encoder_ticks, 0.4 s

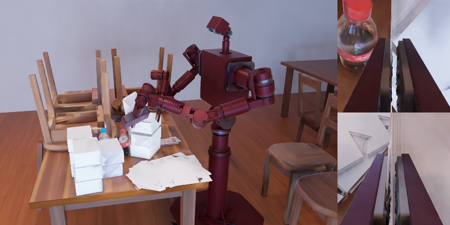R joints 142 -92 -117 -99 38 103 -2, 399 -30 205, 38 52 -77, 79 -61 -3, 2. L joints 16 101 -48 -39 -75 78 35, 558 21 213, -1 -71 -70, -95 -21 23, 2. Camera 949 1677 903, -32 -88 -34, -94 34 0
3658,1004,715,920,2486,3218,2027,2,2225,3201,1496,1606,1195,2940,2448,2

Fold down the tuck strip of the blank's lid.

3653,1006,713,923,2486,3213,2026,0,2225,3187,1544,1607,1152,2916,2450,0
